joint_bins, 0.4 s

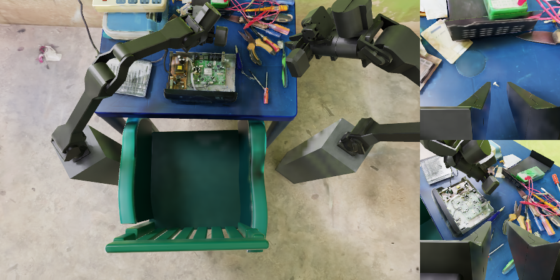R joints -1 70 74 -45 1 0, 228 -209 279, 50 57 -66, 75 -66 1, 17. L joints 6 144 123 -33 -23 -33, 426 24 51, 63 -20 -75, -23 -97 6, 17. Camera -176 10 897, 22 0 -98, -2 -100 -1

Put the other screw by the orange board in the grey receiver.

128 128 128 128 128 128 50 134 155 152 130 137 132 56
